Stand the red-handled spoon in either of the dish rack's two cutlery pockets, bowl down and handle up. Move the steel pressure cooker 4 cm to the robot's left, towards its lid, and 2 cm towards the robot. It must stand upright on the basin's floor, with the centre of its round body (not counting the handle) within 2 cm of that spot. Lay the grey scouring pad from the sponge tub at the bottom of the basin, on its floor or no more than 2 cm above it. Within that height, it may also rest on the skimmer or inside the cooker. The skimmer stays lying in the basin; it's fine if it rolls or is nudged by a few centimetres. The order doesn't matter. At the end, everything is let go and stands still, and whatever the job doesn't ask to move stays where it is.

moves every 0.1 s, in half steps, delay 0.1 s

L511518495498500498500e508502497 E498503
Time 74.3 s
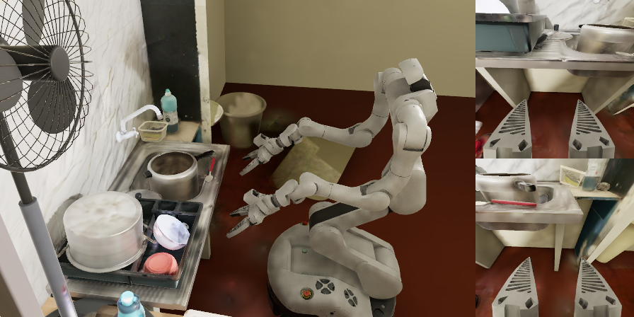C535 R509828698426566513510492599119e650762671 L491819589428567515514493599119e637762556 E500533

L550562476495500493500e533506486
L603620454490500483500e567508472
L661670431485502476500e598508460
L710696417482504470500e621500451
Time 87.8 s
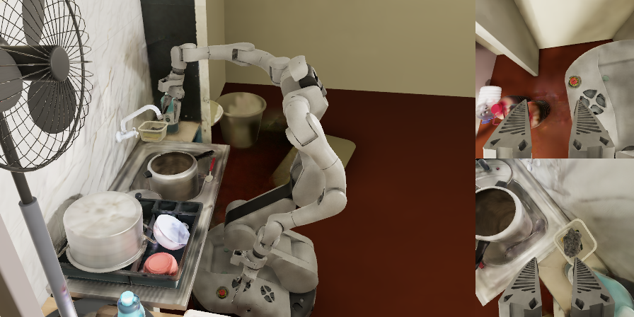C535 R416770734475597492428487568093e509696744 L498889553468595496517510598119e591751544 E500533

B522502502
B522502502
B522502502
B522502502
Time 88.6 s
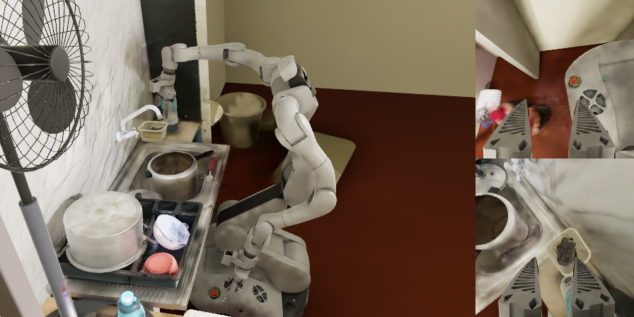C535 R405770733475597491427487567093e498696744 L489889553468595496517510598119e581751545 E500533

B523502502
B522502502
B522502502
B522503502
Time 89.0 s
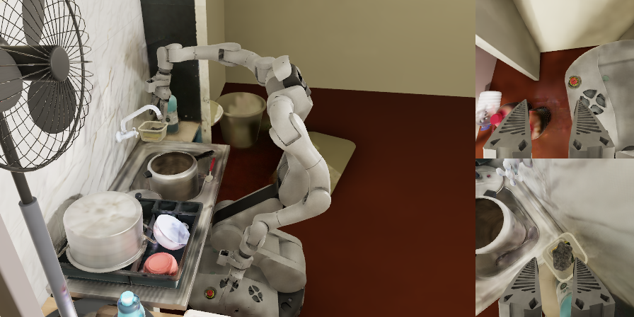C535 R398770733475597491427487567093e492696744 L483889553468595495516510598119e576751545 E500533

B517502502
B512502501
B508502501
hold
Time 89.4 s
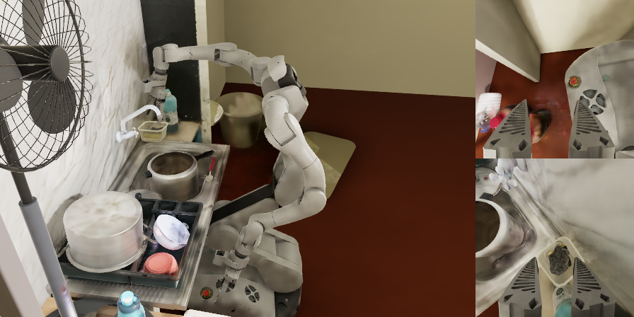C535 R395770733475597491427487567093e488696744 L480889553468595495516510598119e572751545 E500533

hold
hold
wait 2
R494518508494500494500
R490534516490502488500
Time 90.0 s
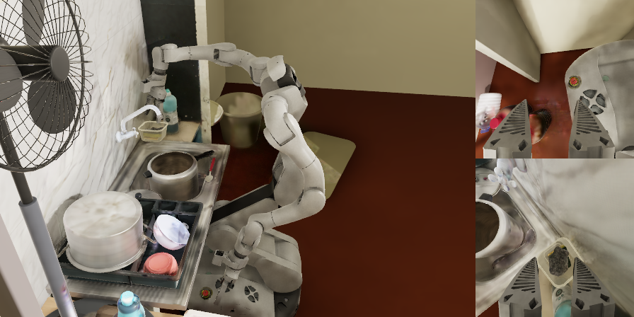C535 R394771733477597490427490567093e485697742 L479889552468595495516510598119e572751545 E500533

R482552520488504486500
R480562514488504486500
R488546506494502492500e467498471
R492550494e486502484
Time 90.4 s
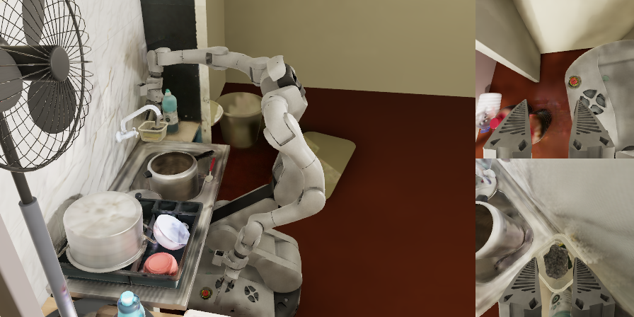C535 R392780736485597484429501570093e479699737 L479889552468595495516510598119e572751545 E500533

R480548492
R486566490
R494570488
R494554488
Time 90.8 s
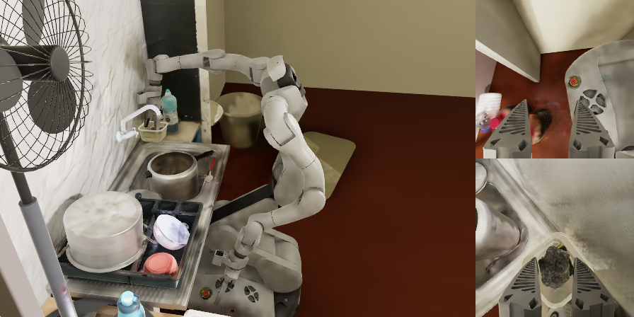C535 R390792735484597484429500570093e477702733 L479889552468595495516510598119e572751545 E500533

R496540490
R496520492
R496508494e494496496
R494504496498498500495e496492498
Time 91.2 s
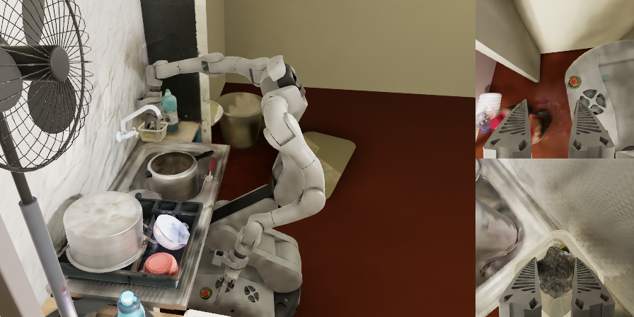C535 R390797735485598484429501570093e476704731 L479889552468595495516510598119e572751545 E500533

R494496498498498500495
R492492496498500502491
R496496494498500502491
R498504502500500500495
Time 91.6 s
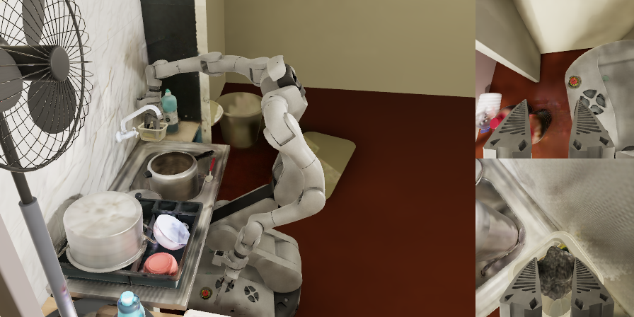C535 R389797734485597483428501569090e476703731 L479889552468595495516510598119e572751545 E500533

R500504502500500500495
R500494502502500500495
R502484504502500500506
R504458508
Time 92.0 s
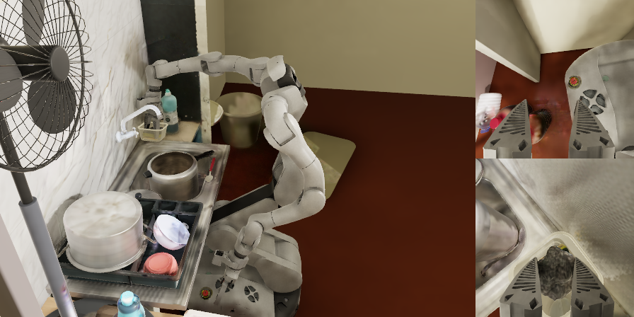C535 R389796734485597483428501570090e476703732 L479889552468595495516510598119e572751545 E500533

R508436514
R514420506
R518414498
R522412486
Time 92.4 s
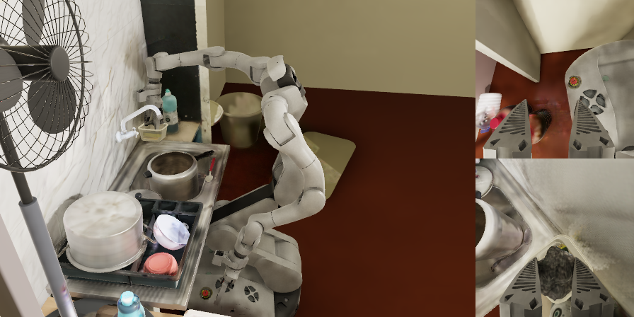C535 R391784734485597483428501569090e478697736 L479889552468595495516510598119e572751545 E500533

R525414477
R516448486e514460518
R506480500e506476508
R496490504
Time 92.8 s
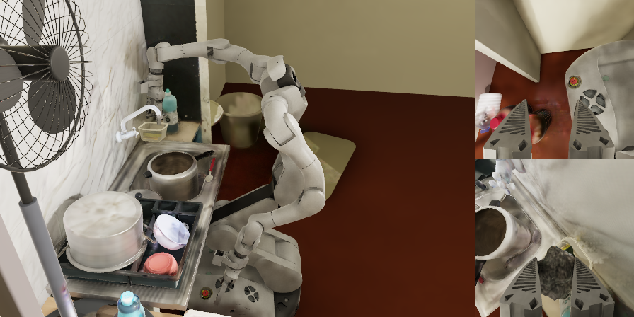C535 R395771731486598483428501570090e481690740 L479889552468595495516510598119e572751545 E500533

R496496500
hold
hold
hold
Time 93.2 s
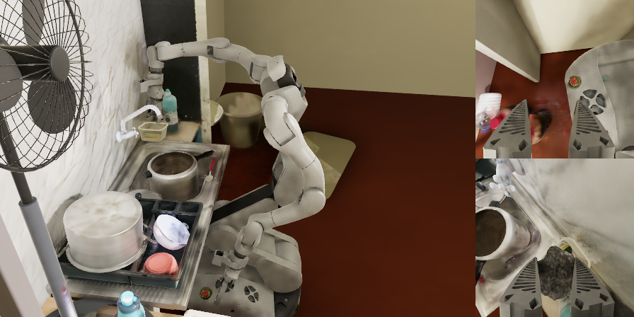C535 R395771731485597483428501570090e481689740 L479889552468595495516510598119e572751545 E500533

hold
hold
R511502474498498504500
R525502447496496510500
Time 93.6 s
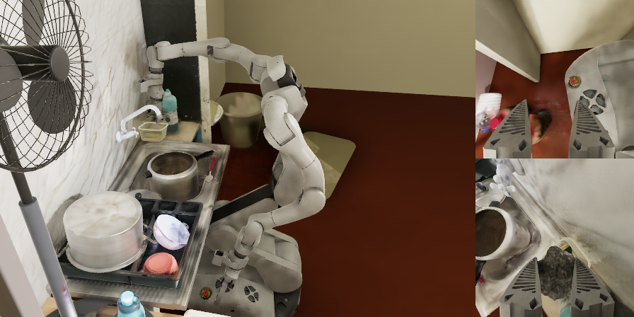C535 R395771730484597483428500569090e482689741 L479889552468595495516510598119e572751545 E500533

R539504439496496510500
R543510443498498508500
R541510439498498510500
R533512461498498506500
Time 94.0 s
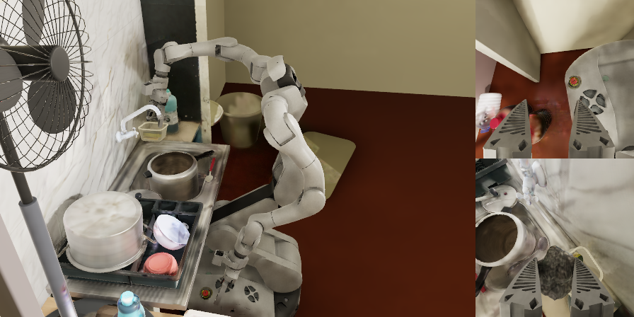C535 R399770716476595480426496567090e490691746 L479889552468595495516510598119e572751545 E500533

R535514463498498504500
R533508449498498508500
R541510439498496510500
R533512463
